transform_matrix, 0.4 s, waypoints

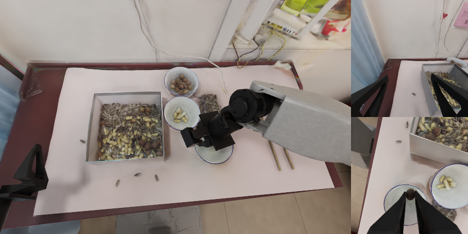R 410 -128 126, -12 28 -95, 95 31 -3, 19. L 378 295 244, 99 1 -14, 1 -100 0, 89. Camera 298 3 603, 38 -11 -92, -6 -99 10
right matrix: -0.284 0.951 -0.124 0.410 0.908 0.308 0.284 -0.128 0.308 -0.032 -0.951 0.126; gripper: 0.019
left matrix: 0.141 0.005 0.990 0.378 0.001 -1.000 0.005 0.295 0.990 0.000 -0.141 0.244; gripper: 0.089

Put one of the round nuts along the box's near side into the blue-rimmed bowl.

right matrix: -0.303 0.947 -0.108 0.405 0.909 0.321 0.264 -0.164 0.285 -0.018 -0.958 0.060; gripper: 0.016
left matrix: 0.141 0.007 0.990 0.378 0.001 -1.000 0.006 0.295 0.990 0.000 -0.141 0.244
